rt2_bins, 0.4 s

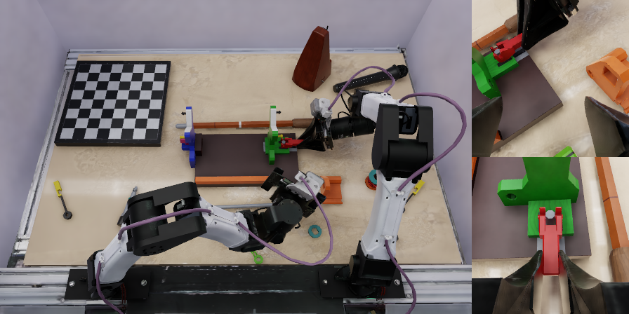R 376 -187 41, 1 94 -33, 100 -2 -2, 15. L 247 -157 65, 88 -43 -18, -47 -85 -23, 86. Camera -165 -13 957, 48 1 -88, 0 -100 -1

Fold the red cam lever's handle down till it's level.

0 128 128 128 128 128 128 143 124 148 128 129 137 133 101
